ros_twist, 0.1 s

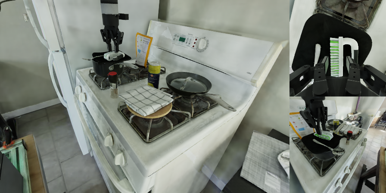R 546 343 173, 0 -1 -100, 37 -93 0, 39. Camera 245 -358 373, 50 67 -55, 82 -57 4

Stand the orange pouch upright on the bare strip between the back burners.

twist: {linear: {x: 0.086, y: 0.007, z: 0.084}, angular: {x: -0.02, y: 0.03, z: -0.81}}
gripper: {position: 0.039}
